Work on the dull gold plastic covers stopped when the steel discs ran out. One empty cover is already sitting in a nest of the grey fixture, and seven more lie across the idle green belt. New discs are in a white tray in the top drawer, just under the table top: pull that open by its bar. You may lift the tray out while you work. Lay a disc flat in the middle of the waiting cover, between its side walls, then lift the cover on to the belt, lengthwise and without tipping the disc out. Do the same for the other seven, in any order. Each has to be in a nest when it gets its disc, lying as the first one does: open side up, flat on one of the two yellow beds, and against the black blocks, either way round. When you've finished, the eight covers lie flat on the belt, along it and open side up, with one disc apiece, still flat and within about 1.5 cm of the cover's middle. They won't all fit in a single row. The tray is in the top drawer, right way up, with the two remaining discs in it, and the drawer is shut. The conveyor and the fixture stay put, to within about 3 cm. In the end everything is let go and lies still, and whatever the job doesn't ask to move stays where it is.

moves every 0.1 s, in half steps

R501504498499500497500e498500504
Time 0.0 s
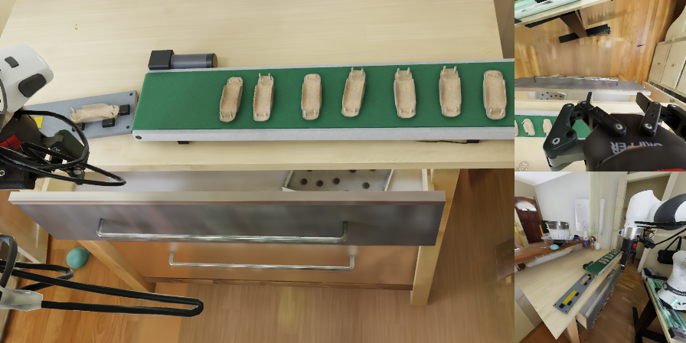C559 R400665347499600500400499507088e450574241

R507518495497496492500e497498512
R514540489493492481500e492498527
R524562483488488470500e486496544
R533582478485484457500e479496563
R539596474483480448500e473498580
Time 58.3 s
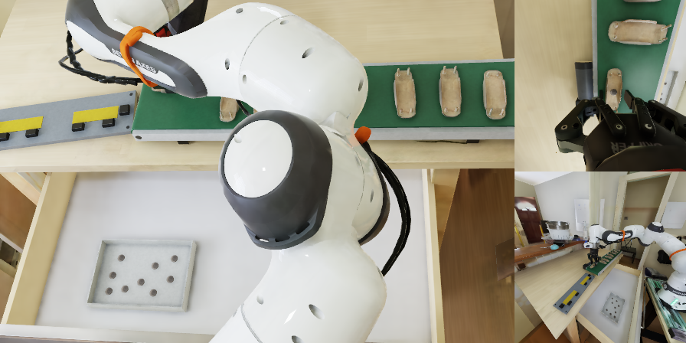C559 R429698417498600501488501401048e494624315

R518430491499520497500
R539436479497554496500
R553448468495586497500
R567464457493610497500
R575478450493620497500
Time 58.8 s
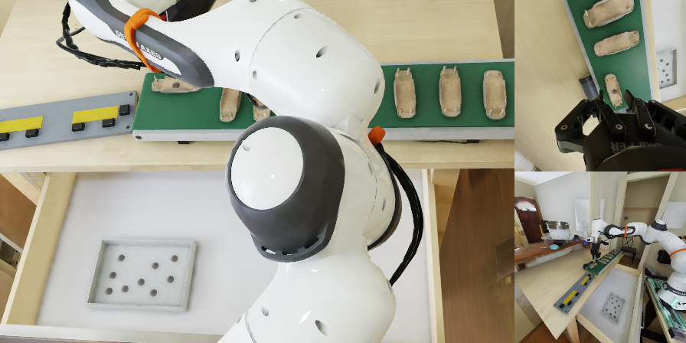C559 R436689417497600502449500414048e497621311

R575490445494624495500
R571496445495626496500
R567504448496626494500
R569510449496628494500
R565520452496618494500
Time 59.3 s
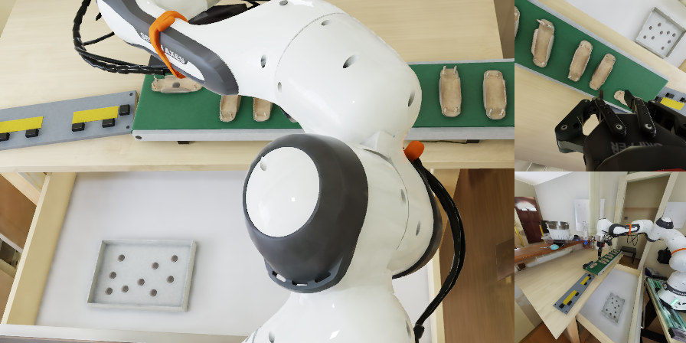C559 R449688410497600501403497474048e503615302

R561528456496608494500
R544536463496578494500
R528538469499552493500
R514528476498532495500
R507516481498520495500
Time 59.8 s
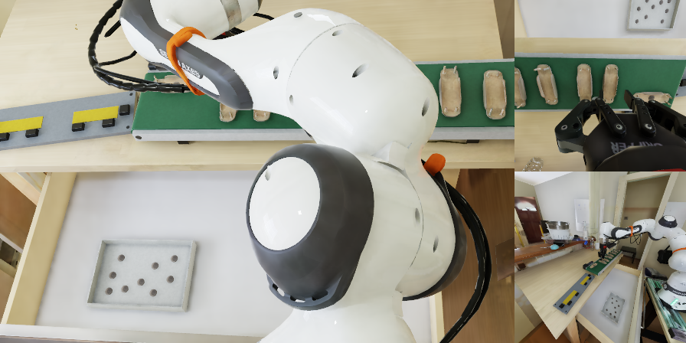C559 R455694407497600501401497512048e505612297

R508506484498514495500
R509500486499510493500
R509500486499508493500
R509500486498508495500
R508500488498506495500
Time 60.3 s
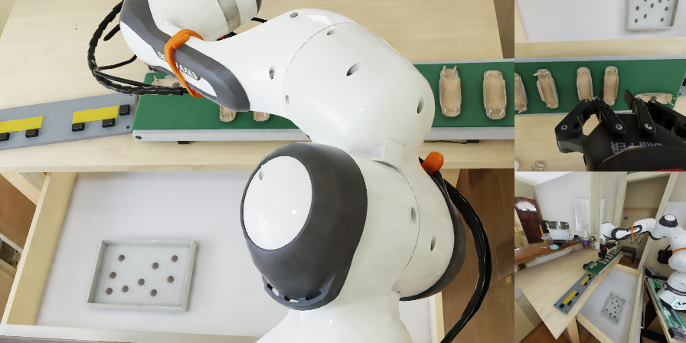C559 R455695406498600500401498515048e504610297

R506498492500504496500
R504496495
R502496496
hold
hold
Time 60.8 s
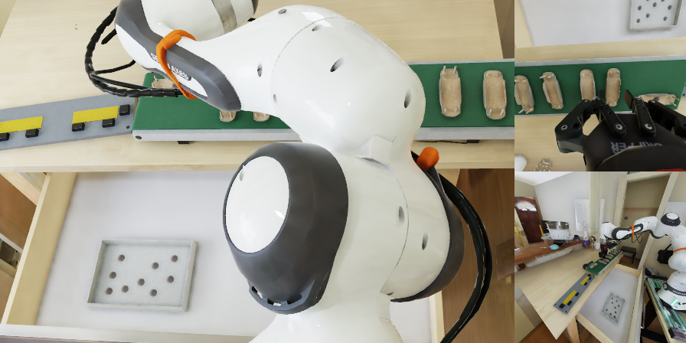C559 R456694405501600500401501517048e503607296

hold
R496502503
R496502503
R496502503
R496502503
R496502503
R496502503
R495516502
R492528503
R493538501
R495542502
R496532505
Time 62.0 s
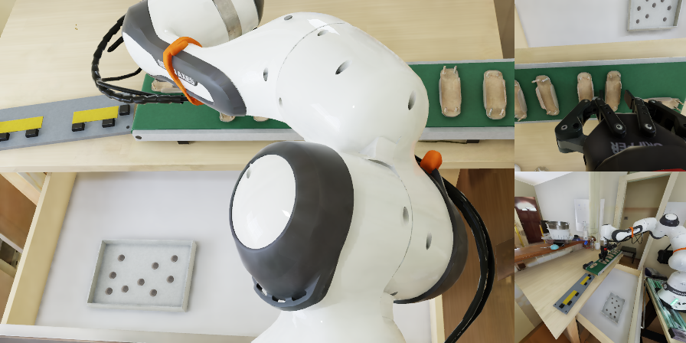C559 R455698404499600500401499517048e503609296

R499518506
R500508509
R500504509
R500502509
R500502509
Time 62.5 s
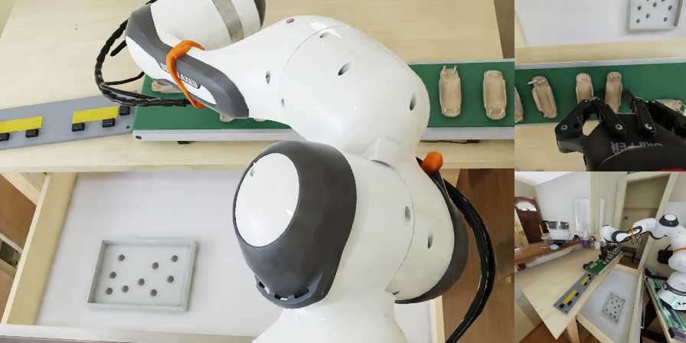C559 R455700404498600499401498517048e504609296

R499502506502500496468
R499502506501502498468
R500502504500502500471
R501502503500500500480
R502502501500500500484
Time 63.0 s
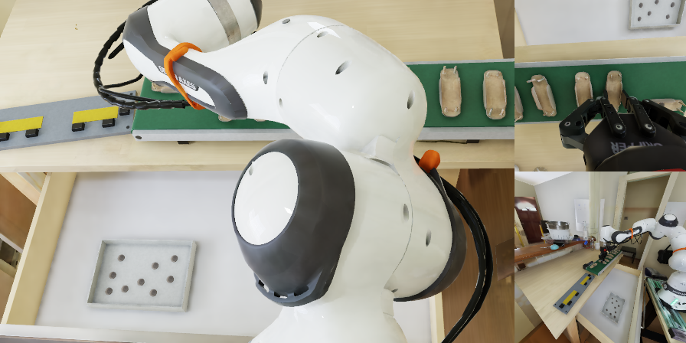C559 R455700405500600501401500517032e503610297

R502502501500500500484
R502502501500500500484
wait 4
R502482501
R502464501
R496432500500496500490
R487404498498490499490
R449406495496462500490
R414420494494434499490
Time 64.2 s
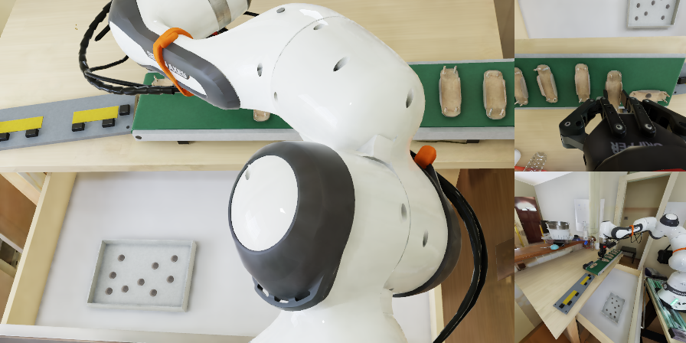C559 R452691407500600503400500509032e502609298

R374448495494406499490
R348472498492388498490
R335484501492378498490
R337490506494374499490
R343494513496372498490
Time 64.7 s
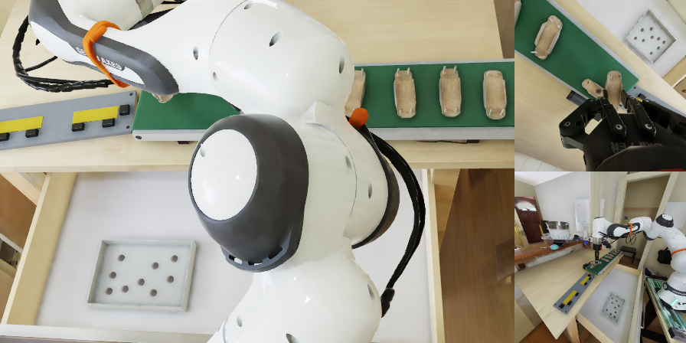C559 R422687408500600502418501443032e491612309

R348496516496372498490
R351498519496374498490
R351498519495374497490
R371516518495390497490
R389534518494404499490
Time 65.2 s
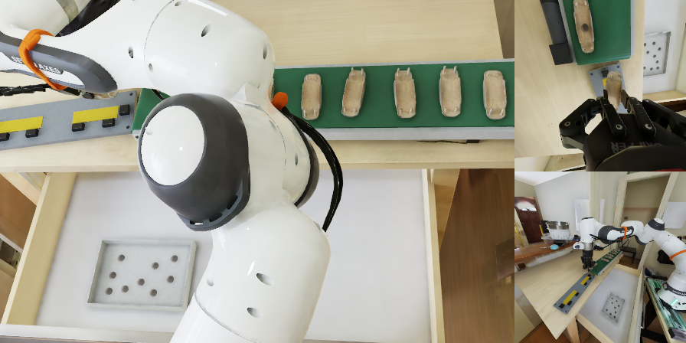C559 R392690410500600502480502402032e476620322

R433558515496436500490
R470574512496460500490
R496564509496478503490
R504546511498486504490
R502516510500490504490
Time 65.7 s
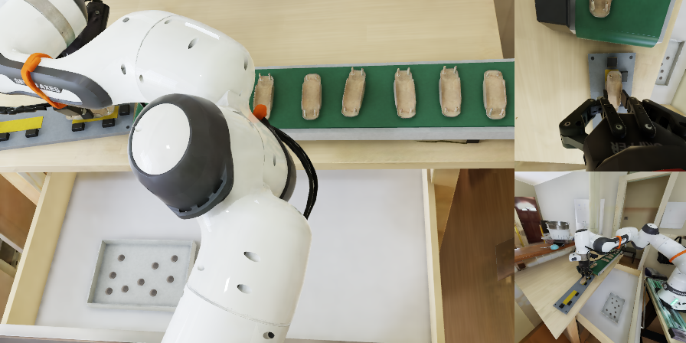C559 R386706411501600499499499400032e470628327

R498494508503492504490
R498480508503492504490
R498476508503492504490
R499476506503492504490
R499476506503492504490
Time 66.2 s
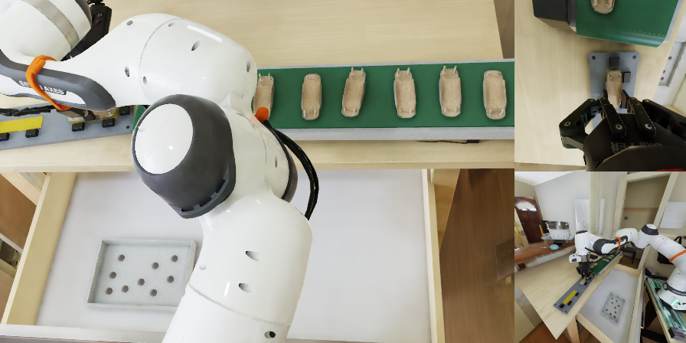C559 R386707412500600499500499400032e470629327

R500476504502494501490
R502480501
R504486497
R504492495
R503496493
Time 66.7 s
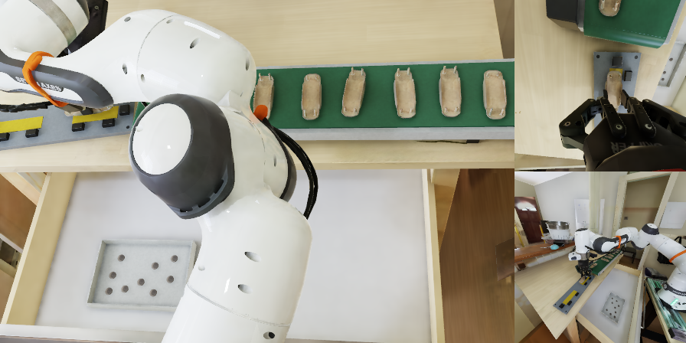C559 R385704413500600501503501400032e470628327

R503500493
R503502493
R503504495
R504504495
R504504497
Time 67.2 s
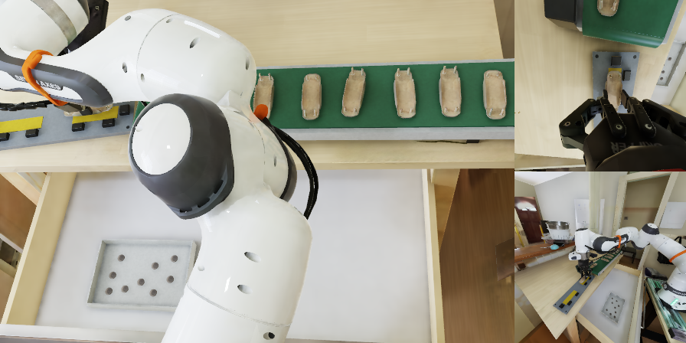C559 R385704412499600500503500400032e470628327

R504502497
hold
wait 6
R501514498
R503526499
R503532499
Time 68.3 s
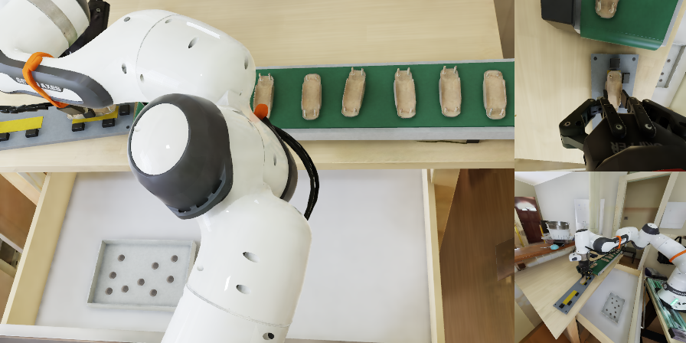C559 R387705411501600499503499400032e470628327

R499532502
R497520501
R498508499502502505490
R497506501502502505490
R497506501502502505490
R497506501
R497506501
R497506501
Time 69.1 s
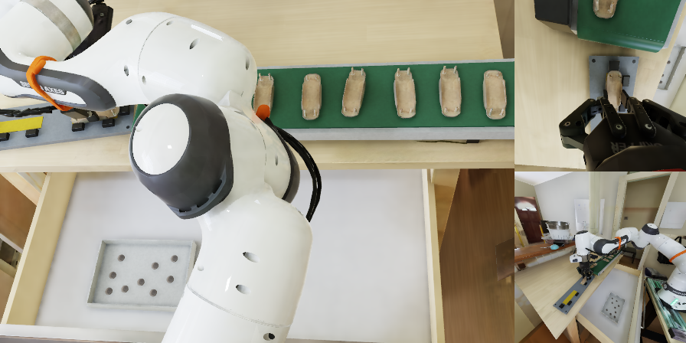C559 R387707411502600499503499400032e470628327

R497506501
R499506502
R499506502
R499506502
R499506502
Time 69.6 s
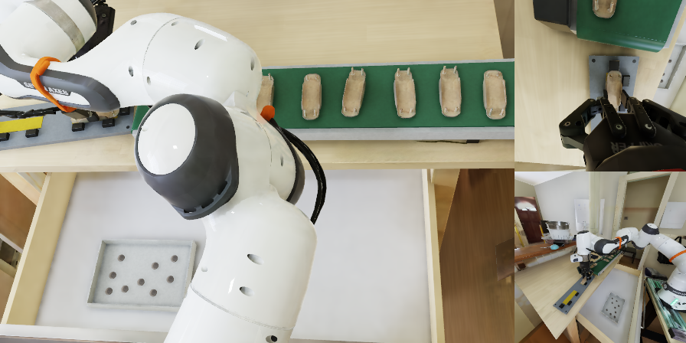C559 R387707411500600500503500400032e472628326

R499506502
R500504500
hold
hold
hold
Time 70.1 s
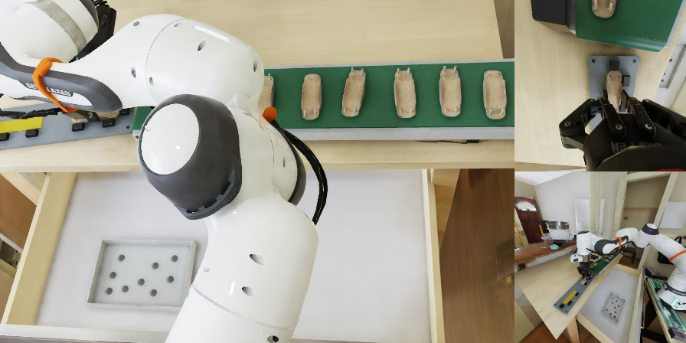C559 R387708411499600500502500400032e472629327

hold
hold
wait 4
R500502500500500500517
R500502500500500500517
R500502500500500500517
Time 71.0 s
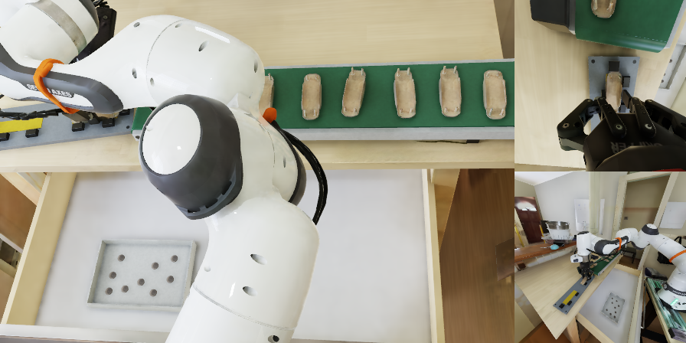C559 R388709411500600499502499400044e472629327

R497500501500500500509
R496490503
R497486505
R497484505
R497486505
R498486504
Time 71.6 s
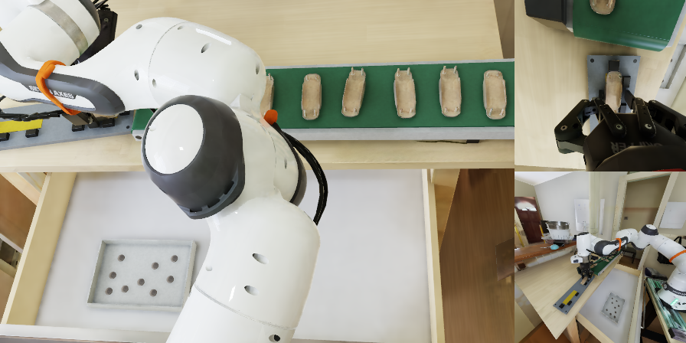C559 R387709410499600499502499400049e472630327

R500490504
R501494503
R499480502
R498464499
R500428491
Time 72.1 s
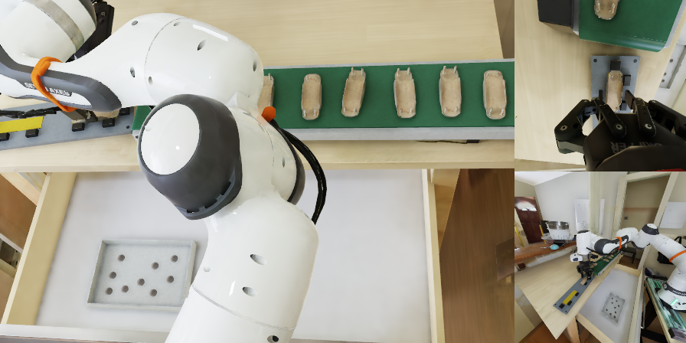C559 R387705412500600501502501400049e473628326

R505396480
R520402436497506501483
R538420394498512499483
R557466348496518498485
R572504317496520498495
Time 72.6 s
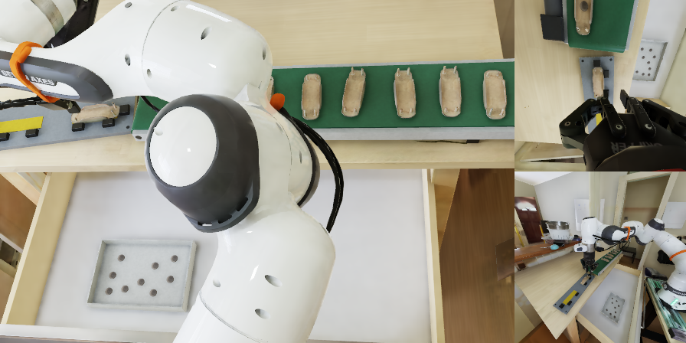C559 R389689400499600501495501400031e479619320

R576538304496520498500
R571556301499520502500
R563582313501518503500
R557598326503516504500
R549622352503510504500
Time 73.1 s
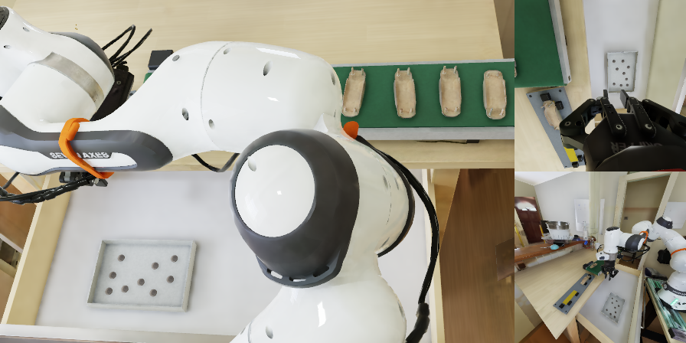C559 R402702367502600497483498402031e500615305

R542638376505506504500
R533652398506502505500
R525658415505500507500
R516662430505498509500
R508662442505498509500
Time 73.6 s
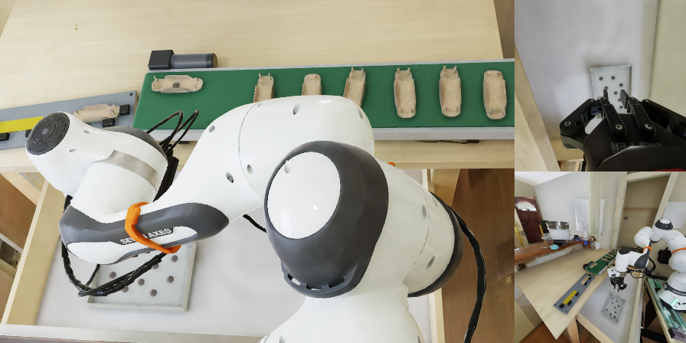C559 R413733350504600499481499402031e507619301

R496646458504498511500
R482630469504498511500
R469592481503498512500
R463564489503498512500
R461530499503498512500
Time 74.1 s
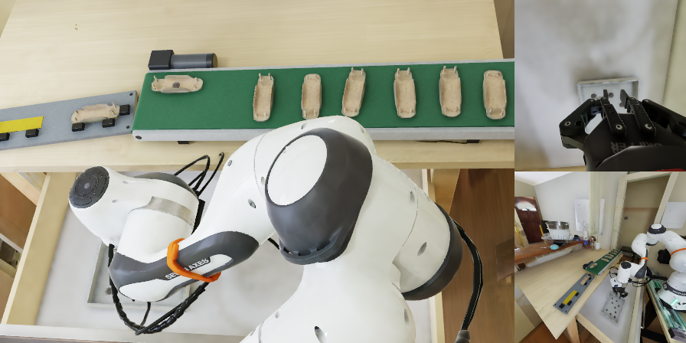C559 R416755345505600499481500402031e507626306

R461512503503498512500
R462500504503498512500
R463498502501498512500
R464498501501498512500
R463498498501498512500
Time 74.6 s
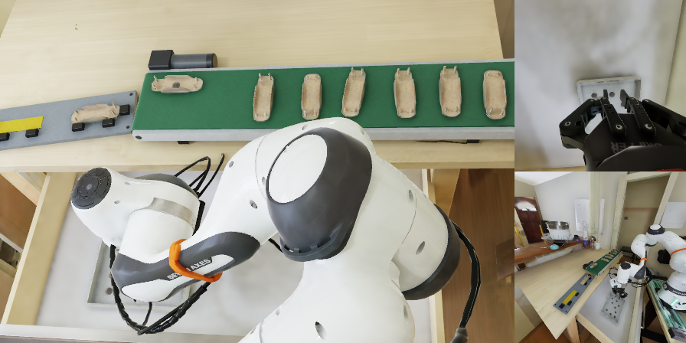C559 R416756345504600499481500402031e506628307

R468512498502498510500
R479528499501498507500
R487538498
R493542501
R493530501
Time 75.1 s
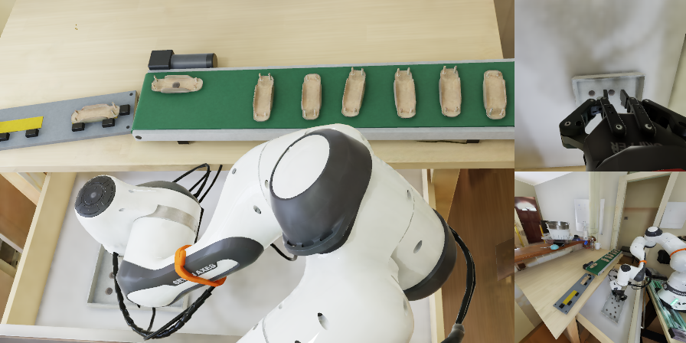C559 R412761345500600500482500402031e506632309

R493516501
R495506502
R496500503
hold
hold
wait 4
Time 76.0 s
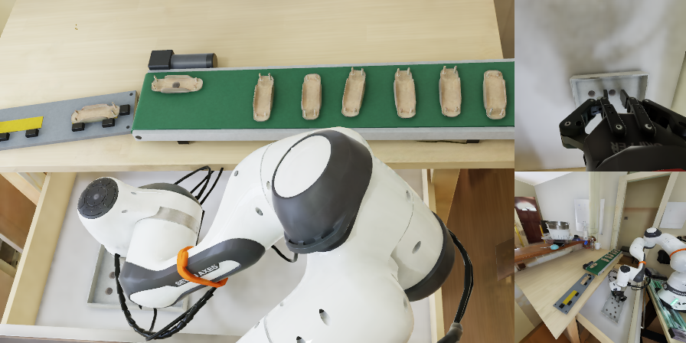C559 R412762345499600500482500402031e506634310

R500502500
R500504500
R500508500
R500510500
R500510500
R499510502
R497508501
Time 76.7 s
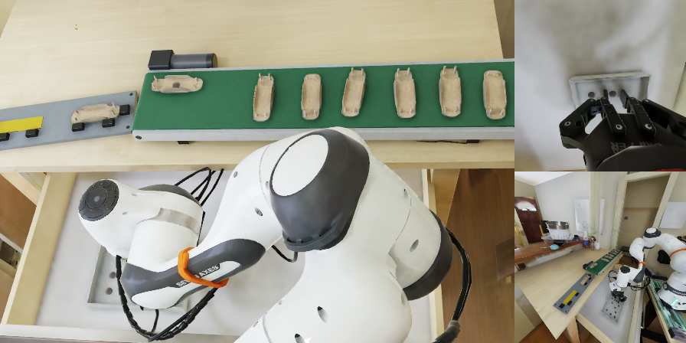C559 R412763345500600500482500402031e506635310

R497506501
R497504501
R497504501
R497504501
R497504501
R497504501500500500475
R497504501500500500475
R498506499500500500477
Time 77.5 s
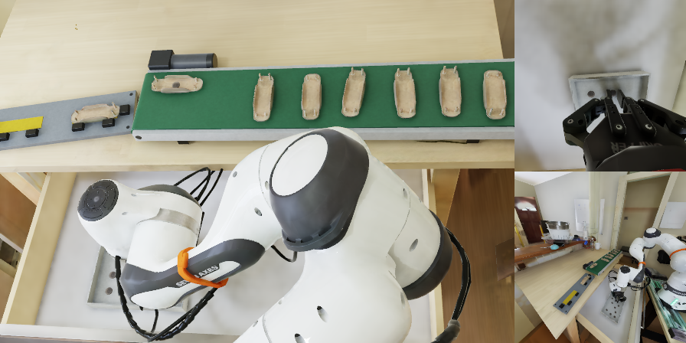C559 R411763345499600500482500402019e506635310

R503500499500502500487
R504500500500502500492
R504500500498500499492
R504500500498500499492
R504500500
R504500500
R504500500
R504500500
R504482500
R504462500
R503410499
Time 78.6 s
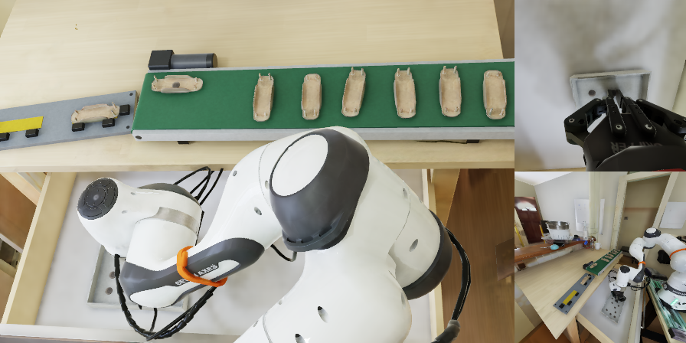C559 R410762346498600500480500402014e506634310

R503360495
R499320497500502496490
R502304496502506492490
R498306508502522487490
R495316520500536487490
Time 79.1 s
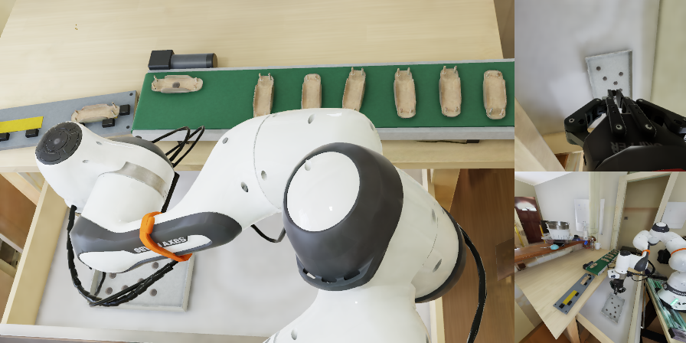C559 R405733351493600500473498404014e509624302

R488330539498554486490
R481336558498568486490
R475350584498578486490
R469360603498584486490
R464388627496590485490
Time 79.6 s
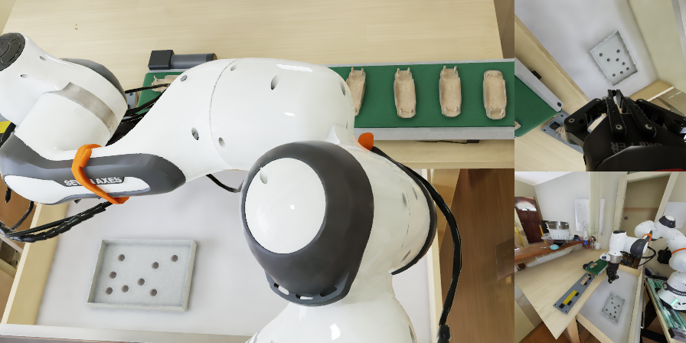C559 R397701367493600501431496428014e500612302

R459410647496592485490
R460440663495592487490
R463462675495592487490
R467484666495584487490
R470496654496578489490
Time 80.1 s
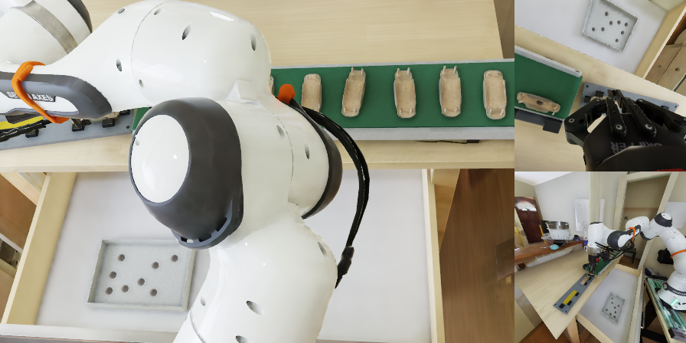C559 R389695399496600502403497477014e479611315

R478520607495556491490
R484542566495538493490
R492550527493522497490
R497548505493512497490
R501526498495506497490
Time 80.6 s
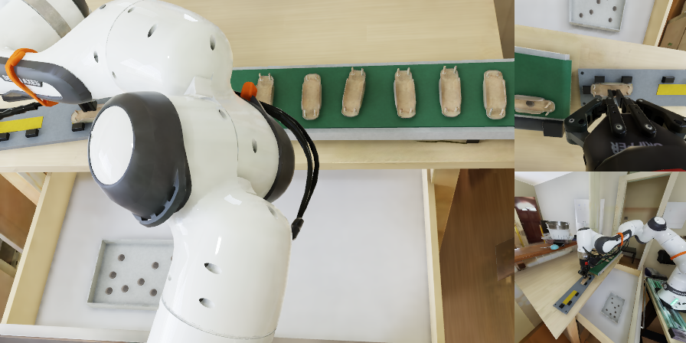C559 R387704411499600500400499498014e467617322

R501506498
R500494500
R498488499
R499488497
R500490496
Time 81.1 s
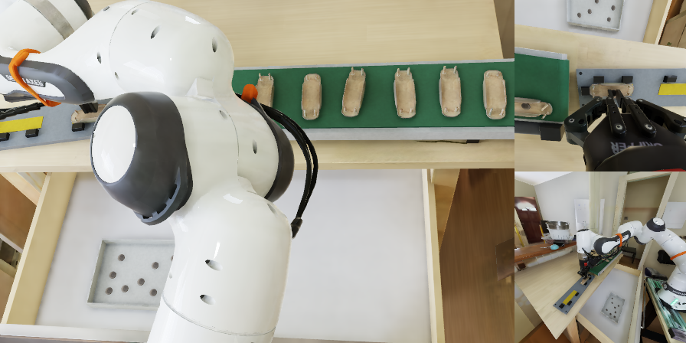C559 R386705411498600500400498499014e467618323

R503492495
R507492495
R509494495
R508494497
R506494496
